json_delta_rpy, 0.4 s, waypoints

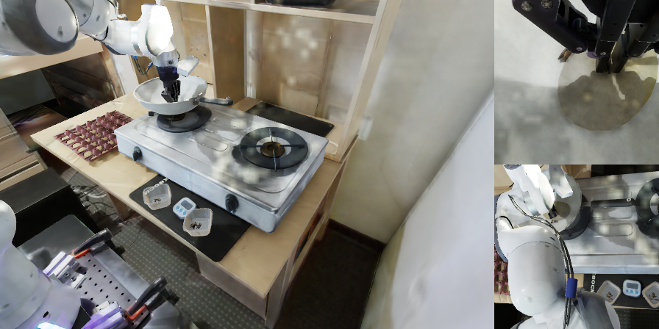R 671 300 150, 0 0 -100, 90 44 0, 12. Camera 101 -466 624, 61 44 -65, 58 -81 -1

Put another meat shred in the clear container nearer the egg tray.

{"arm": {"position": {"x": -1.2, "y": -0.4, "z": 0.8}, "rotation": {"roll": -0.1, "pitch": 0.0, "yaw": -0.2}}}
